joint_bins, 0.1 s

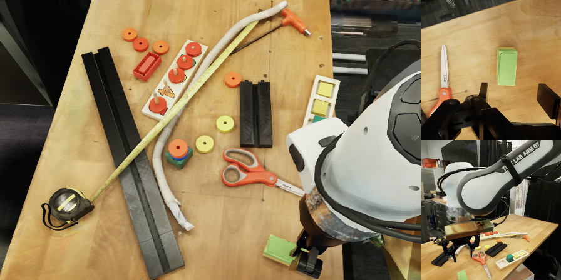R joints 27 3 9 -122 -2 127 55, 455 325 138, 4 0 -100, 31 95 1, 55. Camera 574 450 685, 5 -44 -90, -100 -8 -1

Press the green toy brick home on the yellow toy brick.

128 128 128 128 128 128 128 175
